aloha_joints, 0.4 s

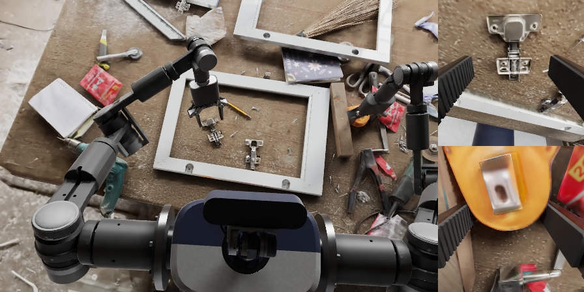R joints -56 59 79 -90 36 119 3, 504 -432 23, -1 -1 -100, 15 -99 1, 66. L joints -141 -94 148 -71 -61 105 -85, 456 108 58, -32 -13 -94, 39 -92 -1, 73. Camera -41 46 1296, 31 2 -95, 6 -100 0
[-2.457, -1.638, 2.579, -1.235, -1.058, 1.840, -1.481, 0.98, -0.969, 1.038, 1.371, -1.562, 0.629, 2.073, 0.047, 0.89]

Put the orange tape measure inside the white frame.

[-2.457, -1.641, 2.580, -1.236, -1.059, 1.840, -1.482, 1.00, -0.852, 1.029, 1.380, -1.605, 0.680, 2.217, 0.083, 0.80]
